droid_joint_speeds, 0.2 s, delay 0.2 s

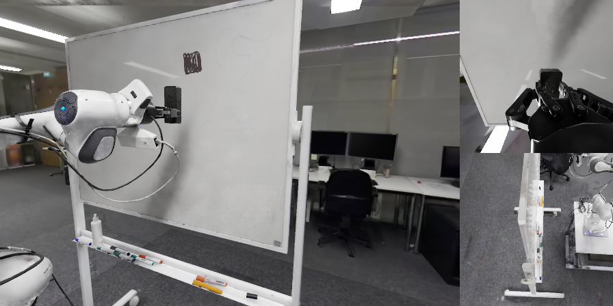R joints 18 -63 -33 -141 1 173 -29, 422 -197 711, 100 4 -3, -4 100 1, 44. Camera -191 -724 705, 89 44 -16, 44 -90 1

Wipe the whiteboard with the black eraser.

[-0.53, 0.20, 0.34, -0.07, -0.04, -0.74, 0.56, 0.95]
